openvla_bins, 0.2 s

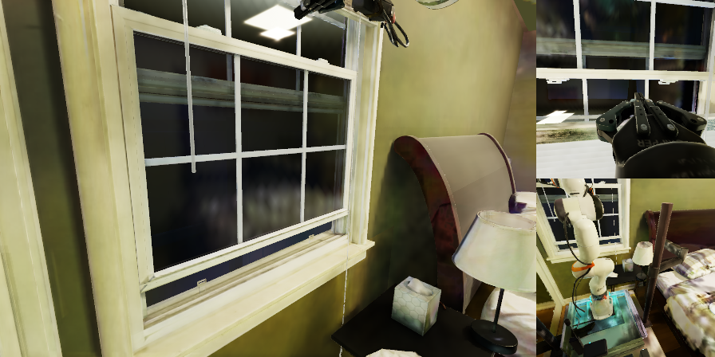R 74 -384 600, -68 12 72, -71 13 -69, 0. Camera 684, 1 -98 -20

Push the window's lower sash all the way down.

128 128 128 128 128 128 0
